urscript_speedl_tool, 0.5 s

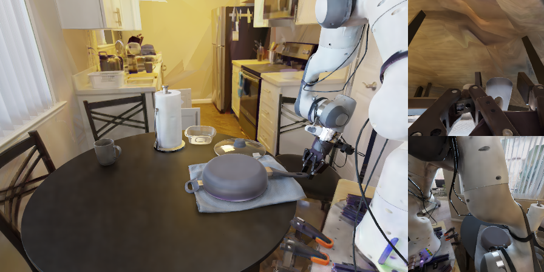R 430 561 875, -32 95 -5, 14 0 -99, 46. Camera 568, -1 39 92, 100 2 0

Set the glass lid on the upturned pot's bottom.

speedl(in_tool([0.001, 0.002, 0.000, 0.01, -0.01, 0.00]), a=5)
rq_move(107)
